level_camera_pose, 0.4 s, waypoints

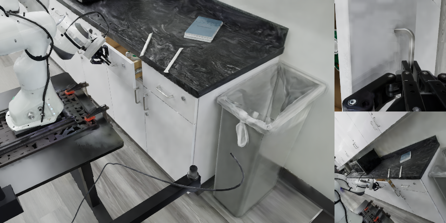R -332 892 1478, 53 82 23, -64 56 -53, 9. Camera 762, 0 65 76, 100 0 0
R417723620553582523436556447009

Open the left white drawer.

R392723600553582522436556448000
